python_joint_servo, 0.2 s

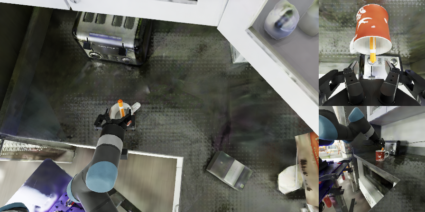R joints -198 -69 145 -203 -50 140, 511 139 139, 64 46 -61, -59 81 0, 59. Camera 444 -97 930, 21 16 -96, 60 -80 0
arm.servo_j([-3.459, -1.203, 2.530, -3.551, -0.876, 2.437])
arm.gripper.move(0.059)

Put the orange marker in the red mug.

arm.servo_j([-3.474, -1.266, 2.545, -3.493, -0.868, 2.422])
